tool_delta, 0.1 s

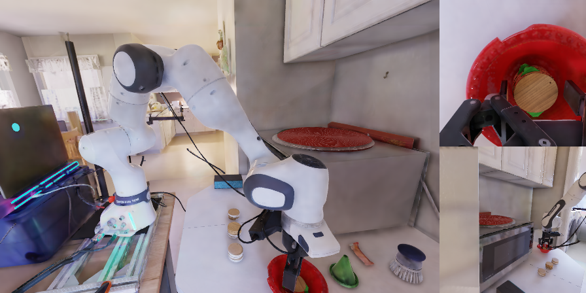R 174 484 360, -3 100 1, 56 0 83, 65. Camera 523, -1 28 96, 100 5 0

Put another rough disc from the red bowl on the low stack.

R493500501500497498500
